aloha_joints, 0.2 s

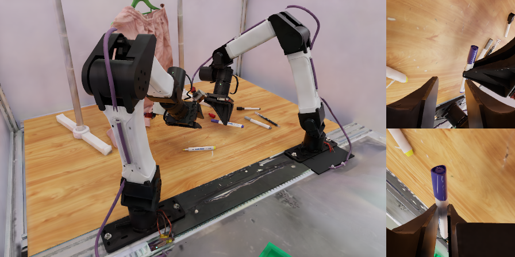R joints 25 113 79 -64 -33 -11, 232 -100 60, -34 45 -83, 46 -69 -56, 12. L joints -43 83 42 -6 7 -87, 237 9 88, 41 -55 -73, 51 -52 68, 31. Camera -422 409 532, 74 -43 -52, -50 -86 0
[-0.749, 1.455, 0.737, -0.099, 0.119, -1.526, 0.36, 0.440, 1.967, 1.387, -1.118, -0.567, -0.194, 0.14]

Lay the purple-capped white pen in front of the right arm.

[-0.761, 1.450, 0.811, -0.275, 0.053, -1.591, 0.36, 0.377, 1.839, 1.301, -1.076, -0.474, -0.216, 0.00]
